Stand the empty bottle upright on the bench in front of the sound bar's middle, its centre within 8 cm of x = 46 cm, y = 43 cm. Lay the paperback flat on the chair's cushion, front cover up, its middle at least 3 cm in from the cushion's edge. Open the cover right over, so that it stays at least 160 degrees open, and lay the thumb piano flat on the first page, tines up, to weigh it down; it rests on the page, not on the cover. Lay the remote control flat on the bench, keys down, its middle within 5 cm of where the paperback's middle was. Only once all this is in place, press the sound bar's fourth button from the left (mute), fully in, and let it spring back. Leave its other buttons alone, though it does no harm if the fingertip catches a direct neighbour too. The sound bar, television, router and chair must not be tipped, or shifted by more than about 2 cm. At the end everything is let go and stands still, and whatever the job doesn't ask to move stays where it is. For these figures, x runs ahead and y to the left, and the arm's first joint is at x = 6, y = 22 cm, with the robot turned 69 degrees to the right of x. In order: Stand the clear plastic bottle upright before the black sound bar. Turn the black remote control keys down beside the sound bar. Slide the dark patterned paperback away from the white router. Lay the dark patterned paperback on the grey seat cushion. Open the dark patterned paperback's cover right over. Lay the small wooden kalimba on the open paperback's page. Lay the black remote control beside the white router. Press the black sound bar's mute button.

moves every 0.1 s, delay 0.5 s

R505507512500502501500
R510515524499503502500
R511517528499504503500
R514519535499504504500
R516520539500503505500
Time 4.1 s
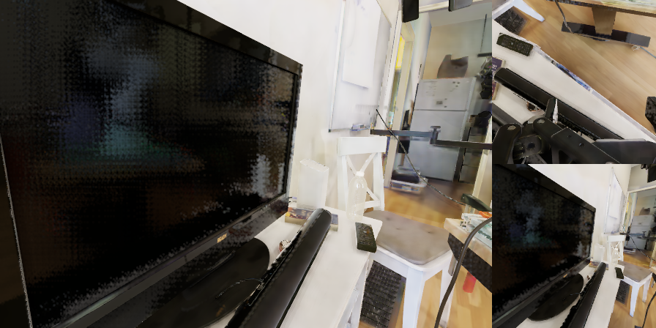C513 R562471339529594517502517402088e661392327

R518521541500503506500
R515516532500502505500
R516516532500502505500
R515517534500502505500
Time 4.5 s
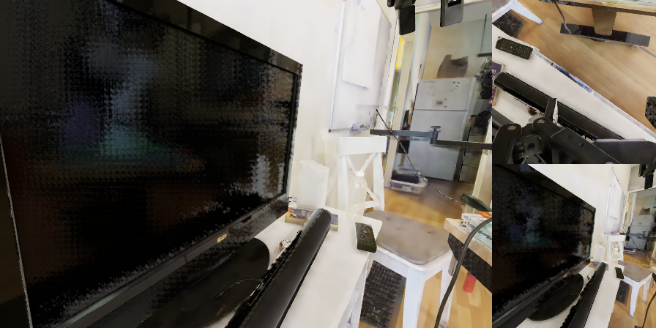C513 R565475345530594515498516401088e663392328

R517521539500503505500
R514517531500502504500
R514517532500502505500
R514518534500502505500
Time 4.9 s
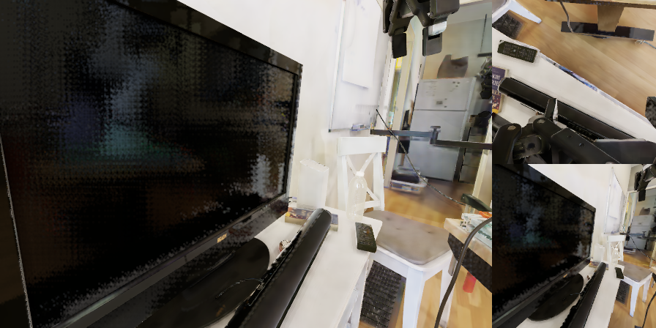C513 R569482356527595512492515401088e667393327

R516520539500503505500
R514516531500502504500
R514517532500502505500
R514518534500502505500
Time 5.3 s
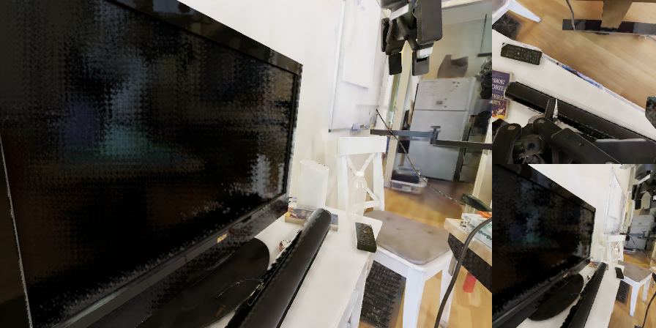C513 R573488365525596511487514402088e669393327

R516520538500503505500
R514516531500502504500
R514517532500502504500
R513519534500502504500
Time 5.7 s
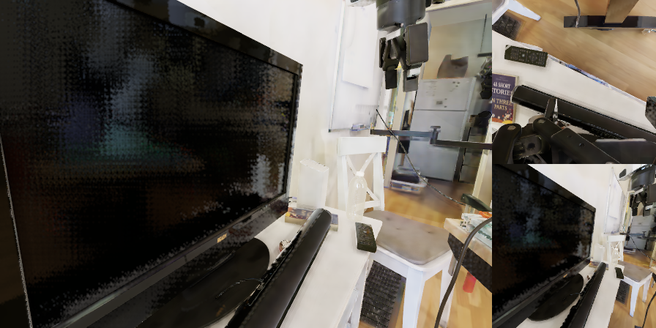C513 R577493375522597509483513402088e670393328

R514522539500503504500
R511519532500502503500
R512520534500502503500
R512521536500502503500
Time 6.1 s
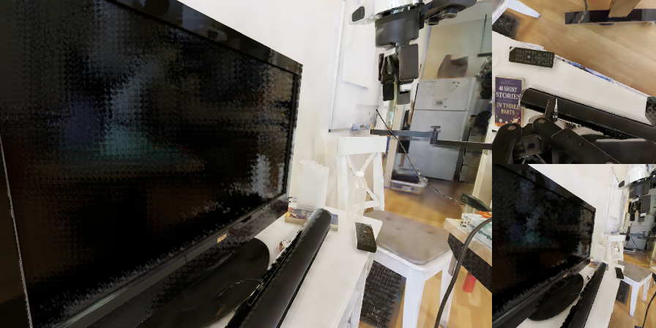C513 R581498384519598507478511403088e670393328

R514524541500503504500
R512520533500502503500
R512521535500502502500
R512521536500502502500
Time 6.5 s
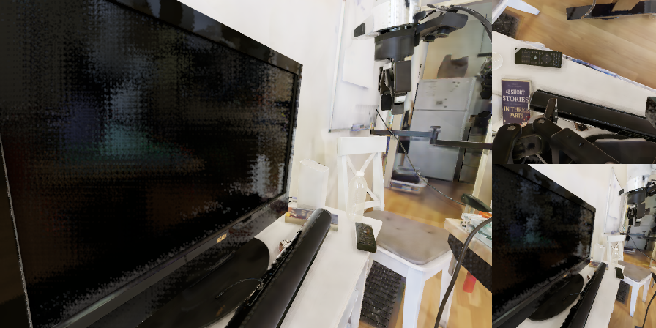C513 R585504393516599506473510404088e668393329

R514524541500503503500
R512519535
R513519537500502502500
R512520540500502502500
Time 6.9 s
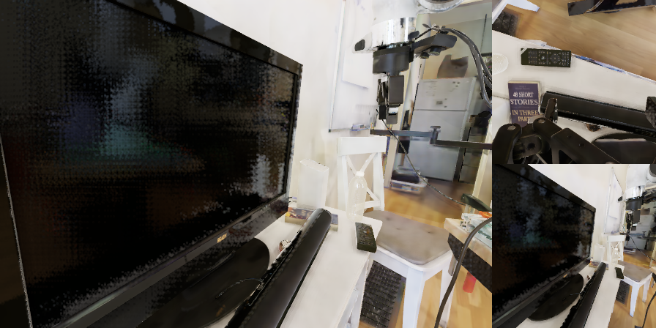C513 R588509401513599504469508405088e665392332

R513521545500503503500
R509517538500503502500
R509519539500503502500
R509520541500503503500
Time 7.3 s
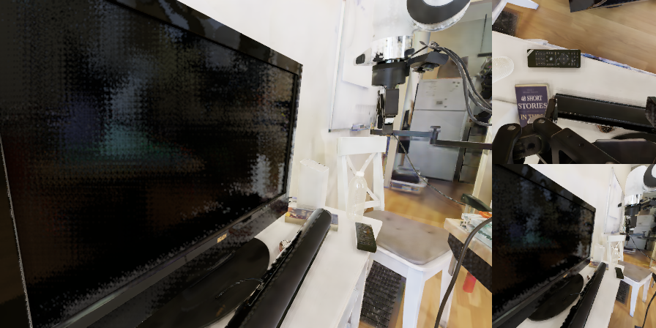C513 R593516411510599503465506406088e660392336

R511523546499504504500
R510518539499503502500
R511519541500503502500
R510521543500503502500
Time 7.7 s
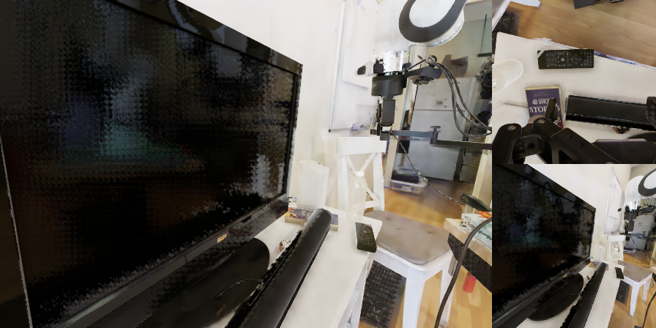C513 R597521419508600502462505408088e655392340

R512523547500504502500
R511519540
R512521542501503500500
R511523544501503501500
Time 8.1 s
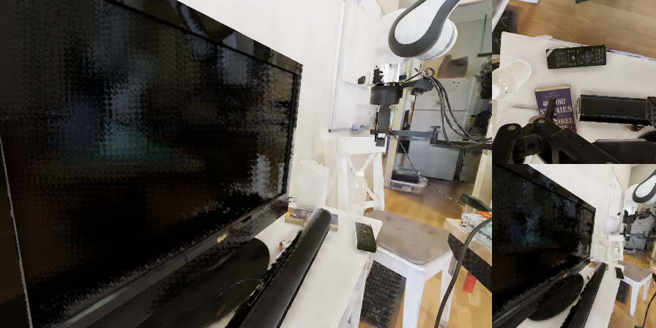C513 R600526428505600501458503409088e648392346

R512525548501503502500
R511521541
R511523543501502500500
R508523542501503499500
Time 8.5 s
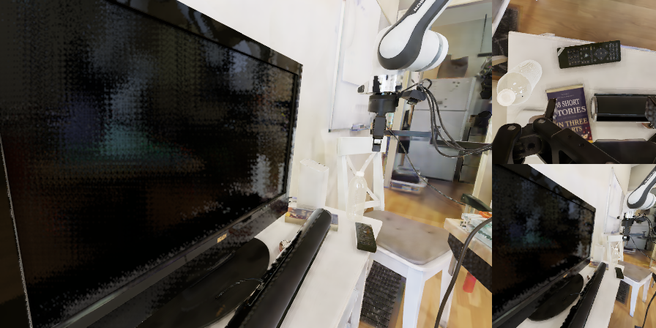C513 R603532438502600499453501412088e640394353

R506522541501503500500
R505521539
R503517531501501500500
R502514527
